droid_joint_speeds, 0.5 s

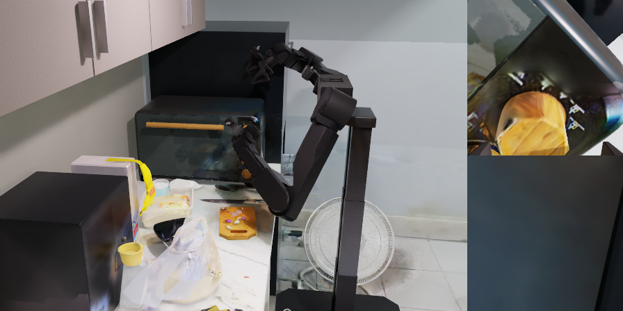R joints -106 77 75 -140 -76 -31 81, 341 -288 463, 77 2 -63, 35 -85 40, 99. L joints 26 -23 -42 111 93 -8 -43, 327 -60 272, 0 -100 1, -71 0 70, 61. Camera 134 1776 839, 13 -93 -34, -99 -14 0

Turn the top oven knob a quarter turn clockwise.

[0.00, 0.00, 0.00, 0.00, 0.00, 0.00, 0.00, 0.01, 0.01, 0.05, -0.03, -0.02, -0.04, 0.03, 0.02, 0.38]
